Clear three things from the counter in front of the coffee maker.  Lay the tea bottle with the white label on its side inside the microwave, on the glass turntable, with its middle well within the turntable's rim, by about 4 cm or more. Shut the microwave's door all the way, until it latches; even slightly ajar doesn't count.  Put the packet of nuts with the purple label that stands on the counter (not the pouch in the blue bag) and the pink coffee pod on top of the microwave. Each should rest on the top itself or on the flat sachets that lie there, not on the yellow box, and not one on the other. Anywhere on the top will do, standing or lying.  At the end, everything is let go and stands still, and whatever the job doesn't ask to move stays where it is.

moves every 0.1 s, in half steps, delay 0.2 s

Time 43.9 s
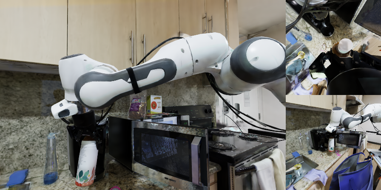C499 R449547395500592540598507484065e569483349

R596398507464536518490
R597400502464536518490
R596402499464536518490
R596404499461536516490
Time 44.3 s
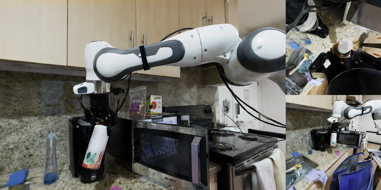C499 R460534400496597523593511465065e578476352

R594404499461538516490
R592404500462538518490
R589404499462538518490
R590406501463538520490
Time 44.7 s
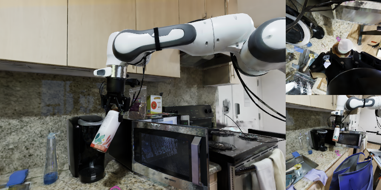C499 R471522402490599505583511446065e588469353

R591408503465538520490
R594414506467540521490
R595420509469542520490
R596430511473546521490
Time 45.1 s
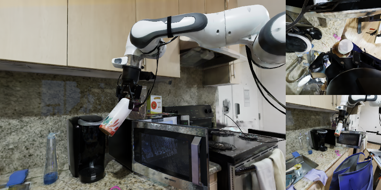C499 R482510406480598491570507429065e597464351

R597438513478546521490
R573454503485534516490
R571462508488536519490
R571466512491542521490
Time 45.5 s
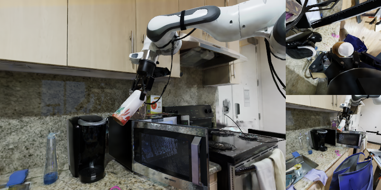C499 R496503411471595485553503415065e607460347

R554472508492534520490
R566474516494538519490
R570474521497542520490
R555476516498534518490
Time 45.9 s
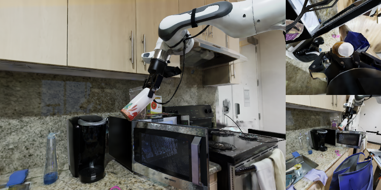C499 R504501414464592487538502407065e614457340

R565478519499538520490
R570478523499544520490
R555478516501536519490
R563478519501538519490
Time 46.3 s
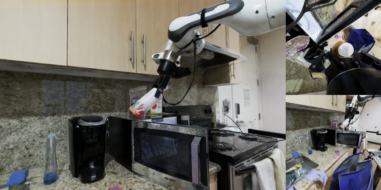C499 R513501419458591494520502402065e620456334

R569478524501542521490
R554478518501534519490
R562478524503538518490
R567478526501542521490
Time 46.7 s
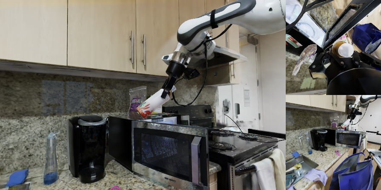C499 R523502424454589502501503400065e625456327

R553476521503534518490
R560482525503538520490
R566486529504542522490
R553484523503534520490
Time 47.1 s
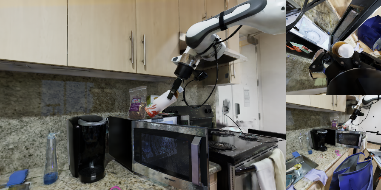C499 R531503429452587511483503402065e629456321

R560492525503536520490
R562498530506540521490
R553496527505534519490
R555510529505534519490
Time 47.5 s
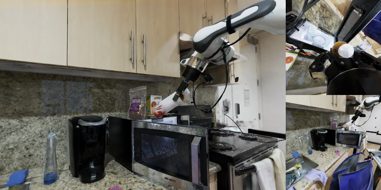C499 R540505435450584521465502406065e631457316

R554518531508534521490
R555524533508534521490
R550538532510532520490
R545546530510528520490
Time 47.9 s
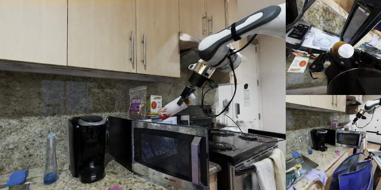C499 R548512440450581531450502414065e632458313

R541552530511526519490
R529532521510518515490
R521534522510514515490
R514536527512512515490
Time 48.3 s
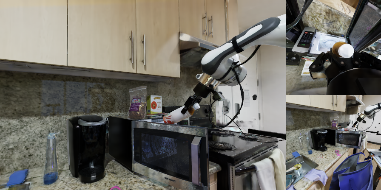C499 R555524445451578539438501422065e633458313

R511548534512512515490
R507538531511508513490
R496544536510504511490
R486546542512502510490
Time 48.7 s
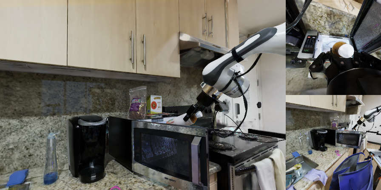C499 R558534447451575545432499427065e633458316

R479550548512502510490
R482540543511502507490
R480534544510500505490
R478520544510498505490
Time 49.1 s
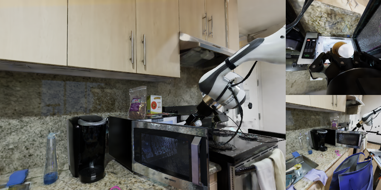C499 R557545451449572548430498428065e633456325

R474506546512498504490
R474498546512498504490
R476494543512498504490
R477490541510498505490
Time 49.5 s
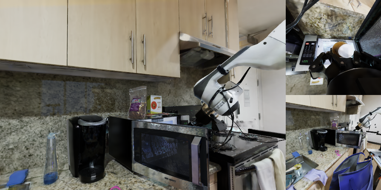C499 R555552453449571548430498429065e630456333

R480486537510498505490
R482482537511498502490
R481482535511498502490
R480482533510498503490
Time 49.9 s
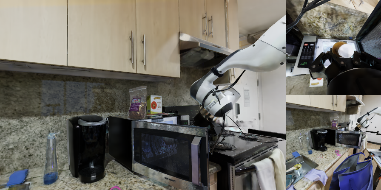C499 R554556455448570549430498429065e627456338

R482478532510500503490
R485474529510500503490
R486470526510498503490
R488466524510498503490
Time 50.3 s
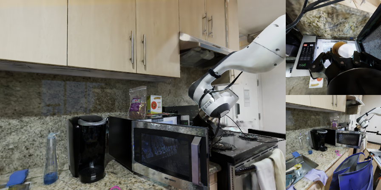C499 R553558456448570549430498429065e624456340

R489464523510498503490
R489464521510498505490
R492468518508498504490
R494478513505500502490
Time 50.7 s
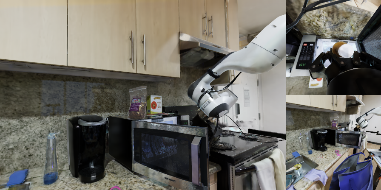C499 R552556458448569550430499428065e624456341

R498490505
hold
R500502496
R500502496
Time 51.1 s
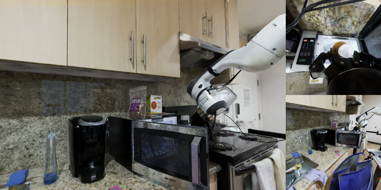C499 R551553460447567552430500428065e624456341

R503502497
R503502497
R503502497
R503502497
R503502497
R501502497
R501502497
R482516515500502504490
R464530535498504507490
R446542554500504511490
R446534556500502506490
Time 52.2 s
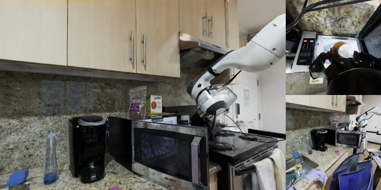C499 R551555460447566552429498430065e622457342

R438534570503502508490
R430532577503502509490
R426530581504502511490
R422528589504502511490
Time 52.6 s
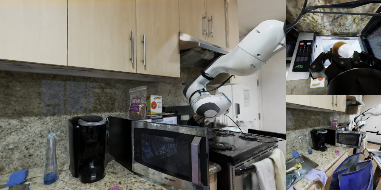C499 R544560465445565553427495431065e613459348

R419528592505504513490
R425524585504504511490
R426522587505504513490
R425522590505504513490
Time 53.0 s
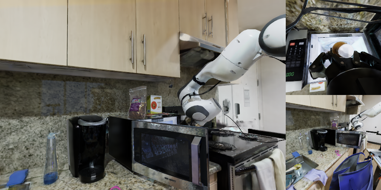C499 R535564474443562555426491433065e603463354

R431518583505502513490
R429520586505502513490
R426522589505504513490
R434522582503504514490
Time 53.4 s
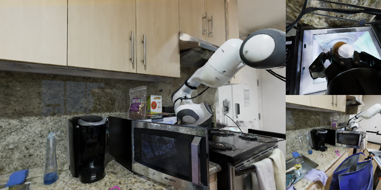C499 R526566483441558556425488435065e594469360

R431528585503504514490
R428532587501504515490
R441530575501504515490
R447538569500504513490
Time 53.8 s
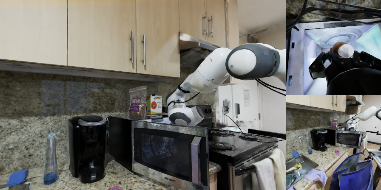C499 R517568491440555558425486435065e586476365

R453546562500504511490
R457548556500502511490
R461550551500502511490
R471546543501500508490
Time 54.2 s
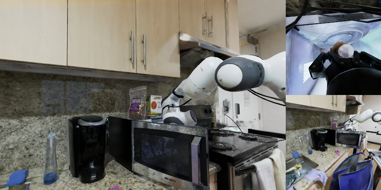C499 R511573497439553560424485436065e580483370

R479538536500500506490
R487526528500500506523
R491520522500500506523
R496520518500500504523
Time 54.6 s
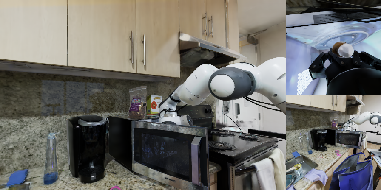C499 R507577500439552560424484437065e577487372

R499522515500498504517
R502534510497498503508
R503540508
R504538505
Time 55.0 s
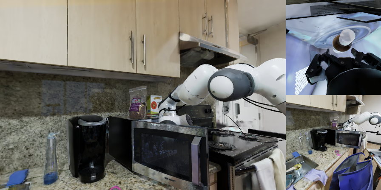C499 R506574502438549561424483437088e577488373

R501530504
R498516501
R494502500
R496494500
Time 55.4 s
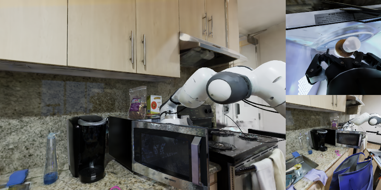C499 R507580503437550560425482437088e576490374

R497494499
R520482480500498494500
R543472461500496489500
R561460441500494483500
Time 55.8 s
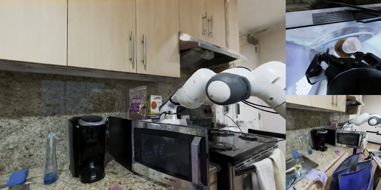C499 R506579503437550560425482436088e577490374

R559462440499496485500
R566458424498494484500
R570458412497492482500
R576458401498490477500
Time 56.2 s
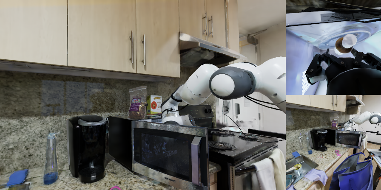C499 R512574501439552559425485435088e580484372

R562468415497492482500
R565466410496492482500
R568468407496494482500
R576466399495494481500
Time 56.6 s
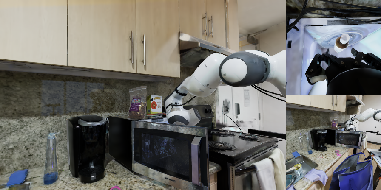C499 R519569493441556558426491433088e586476366

R562472413495496487500
R560466409493498488500
R564462408491498486500
R570458401490498485500
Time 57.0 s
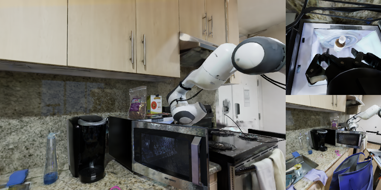C499 R527564485444561557427497432088e593469360

R555466413491498488500
R551456408490500491500
R544462418490502491500
R545458419488504492500
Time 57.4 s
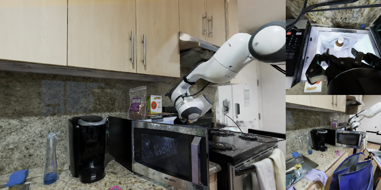C499 R534558478448566555427500431088e602463354

R539456415488504492500
R536452418487504494500
R533452417488506496500
R532464426490506497500
